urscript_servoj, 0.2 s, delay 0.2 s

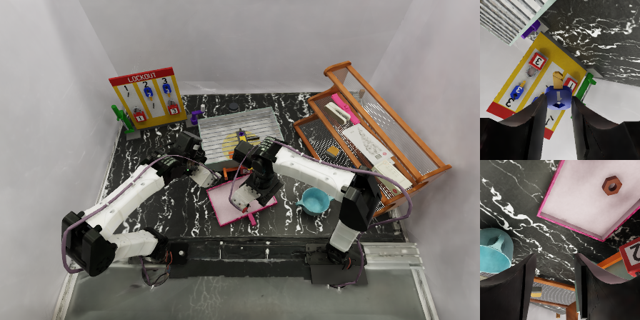R joints 55 97 85 -78 -5 -84, 189 -68 142, -7 5 -100, 65 76 -1, 44. L joints -33 68 58 -46 -20 100, 302 217 200, 63 0 -78, -63 59 -51, 27. Camera -192 2 962, 51 2 -86, 1 -100 -2
servoj([0.9636, 1.6928, 1.4891, -1.3634, -0.0852, -1.4644]) # right
rq_move(132) # right
servoj([-0.5710, 1.1840, 1.0115, -0.8026, -0.3468, 1.7419]) # left
rq_move(180) # left

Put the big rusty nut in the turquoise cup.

servoj([1.0524, 1.8820, 1.6839, -1.3701, -0.0314, -1.5596]) # right
servoj([-0.3653, 1.1805, 0.9277, -0.4616, -0.3160, 1.8539]) # left
rq_move(255) # left
